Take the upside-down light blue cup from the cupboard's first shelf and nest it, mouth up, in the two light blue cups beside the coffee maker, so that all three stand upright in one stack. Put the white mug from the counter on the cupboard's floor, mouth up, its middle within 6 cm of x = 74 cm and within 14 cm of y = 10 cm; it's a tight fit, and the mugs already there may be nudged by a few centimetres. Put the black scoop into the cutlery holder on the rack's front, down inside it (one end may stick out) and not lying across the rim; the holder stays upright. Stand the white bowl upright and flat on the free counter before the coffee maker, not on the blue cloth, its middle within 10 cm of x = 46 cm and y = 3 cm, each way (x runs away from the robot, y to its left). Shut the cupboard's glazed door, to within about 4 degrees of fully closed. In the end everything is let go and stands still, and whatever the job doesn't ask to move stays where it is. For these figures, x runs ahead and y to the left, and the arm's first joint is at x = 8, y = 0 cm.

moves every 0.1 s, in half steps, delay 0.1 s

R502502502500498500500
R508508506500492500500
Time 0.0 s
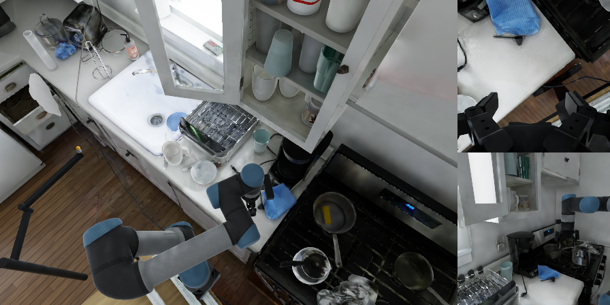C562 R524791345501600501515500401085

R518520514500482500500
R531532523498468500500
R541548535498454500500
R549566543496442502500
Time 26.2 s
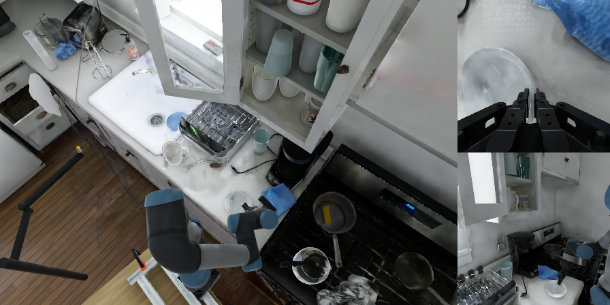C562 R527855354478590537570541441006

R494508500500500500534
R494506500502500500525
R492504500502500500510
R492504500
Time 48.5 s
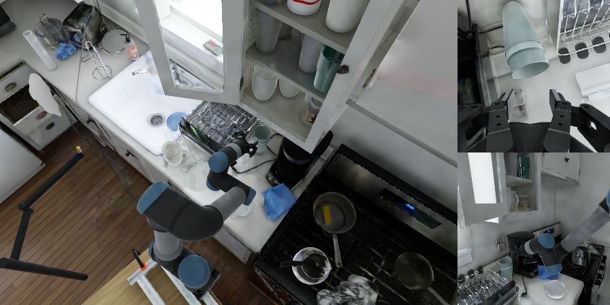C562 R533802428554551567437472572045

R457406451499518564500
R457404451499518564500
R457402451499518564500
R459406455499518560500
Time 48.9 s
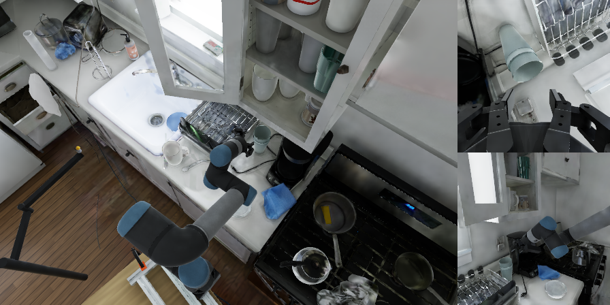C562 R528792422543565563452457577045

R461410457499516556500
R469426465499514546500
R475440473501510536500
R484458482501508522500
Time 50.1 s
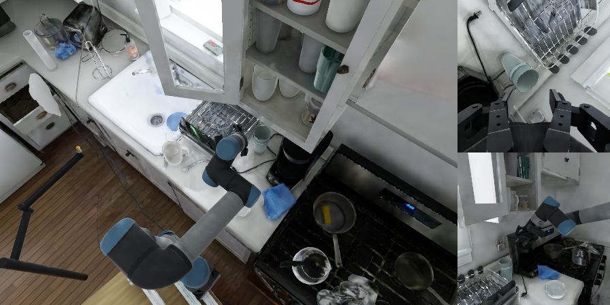C562 R522778415526576559475446580045

hold
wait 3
R492512506496500504500
R466540521492496518500
R427580540483492540500
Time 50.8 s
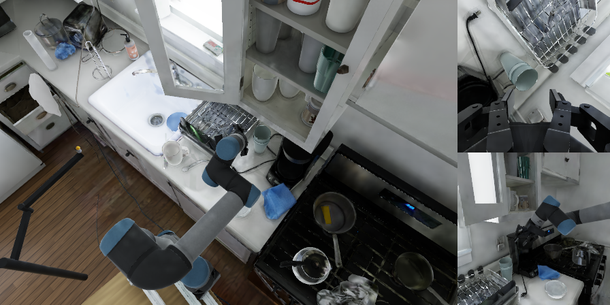C562 R521778416526576559475446580045

R377624557473490563500
R327662566462488585500
R351634551468492573500
R319646546458494583500
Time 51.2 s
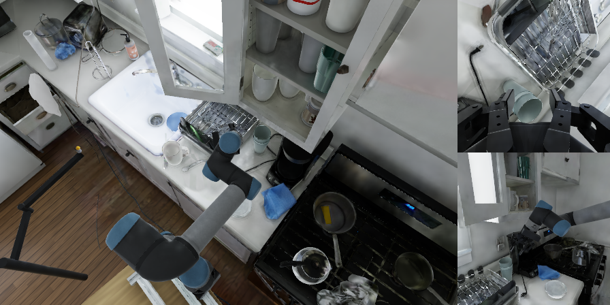C562 R509791421505585553484449584045

R295650535448496589500
R333618524456498573500
R310620514446500579500
R302612505440504579500
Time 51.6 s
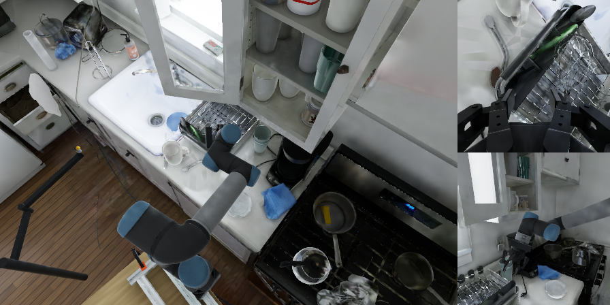C562 R488807426474589537497461592045

R298606497434506578500
R312592492436508570500
R352568491447508555500
R400546492463506537500
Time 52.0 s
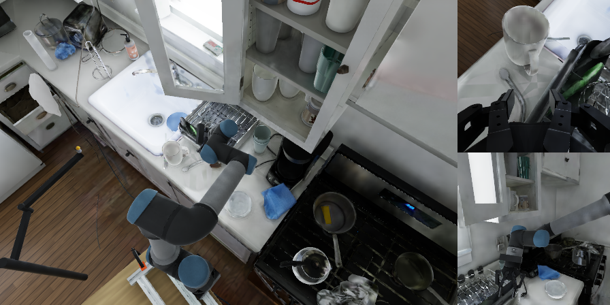C562 R465820426447584516508486599045

R440526495478504521500
R468516497488502510500
R484508498494500504500
R492506498
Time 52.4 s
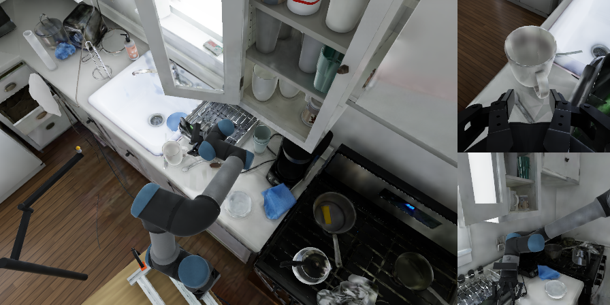C562 R456823426438578507511499599045

R496504498
R498504500
hold
hold
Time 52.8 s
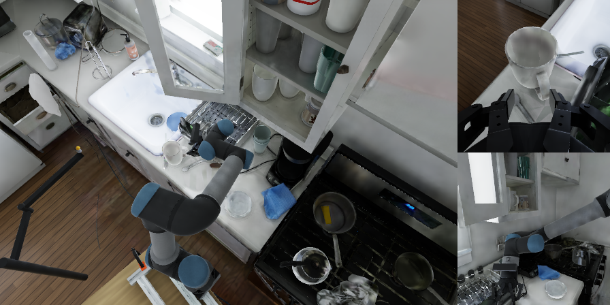C562 R455824426438578506510500599045

hold
hold
hold
R492506496500504500538
R484514494500510500538
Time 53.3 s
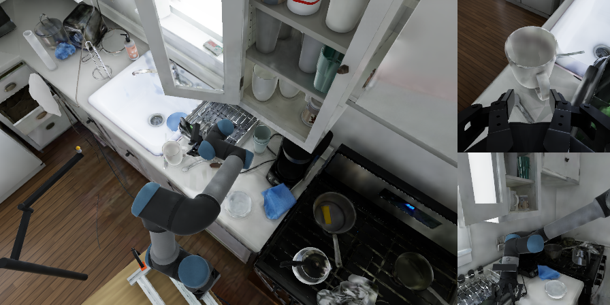C562 R455824426438578506510500599045

R474522491500514500538
R470526489500516500538
R470530491500512500527
R470534493500510500513
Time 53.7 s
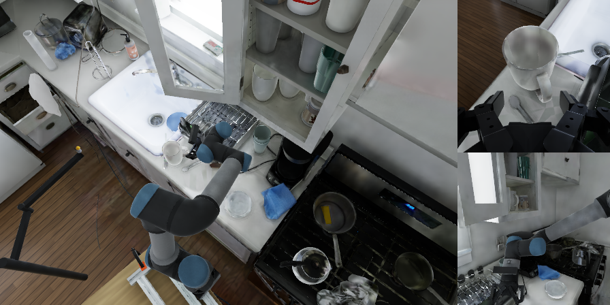C562 R453826425438578509515500599077

R470536497500506500500
R470538497
R476534499500504502500
R478532499
